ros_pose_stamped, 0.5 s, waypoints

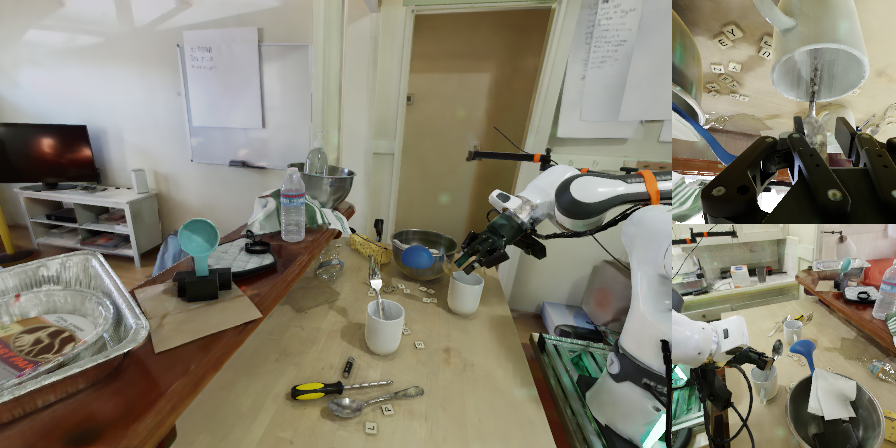R 303 -223 139, 63 35 -70, -50 87 -1, 36. Camera 411 593 516, 27 -90 -34, -96 -29 3
pose: {position: {x: 0.3029, y: -0.2230, z: 0.1390}, orientation: {x: -0.241, y: 0.888, z: 0.096, w: 0.378}}
gripper: {position: 0.0356}

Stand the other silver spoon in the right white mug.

pose: {position: {x: 0.3078, y: -0.0757, z: 0.1906}, orientation: {x: -0.272, y: 0.945, z: 0.052, w: 0.172}}
